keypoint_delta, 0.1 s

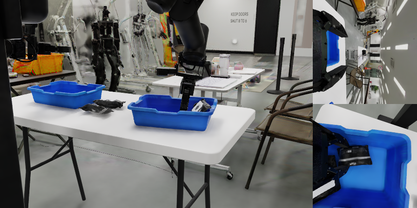R 97 367 1154, -14 99 -3, 15 5 99, 68. L -418 117 1459, 51 11 85, 86 0 -52, 103. Camera 382, 0 25 97, 100 0 0

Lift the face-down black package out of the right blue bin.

R502473503502501525496498479
